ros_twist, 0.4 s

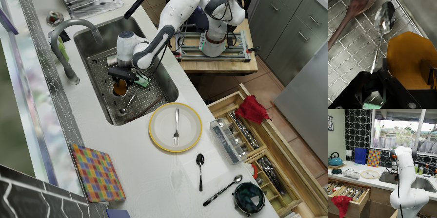R 378 -575 193, 27 -17 -95, -20 -97 12, 51. Camera 1115 -334 1382, -45 0 -89, -1 100 0

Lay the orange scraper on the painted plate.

twist: {linear: {x: 0.088, y: 0.078, z: 0.066}, angular: {x: 0.06, y: 0.00, z: 0.63}}
gripper: {position: 0.011}
